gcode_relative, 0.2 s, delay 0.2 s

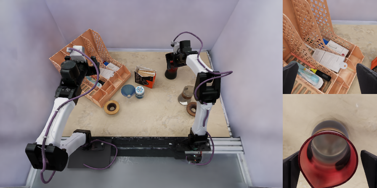R 517 -232 111, 57 19 -80, 30 -95 -1, 91. L 356 273 317, 98 -8 -20, -6 -100 7, 91. Camera -187 4 955, 49 -1 -87, 0 -100 1

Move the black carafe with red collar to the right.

T1 G91 G1 X0.3 Y-0.9 Z-0.3
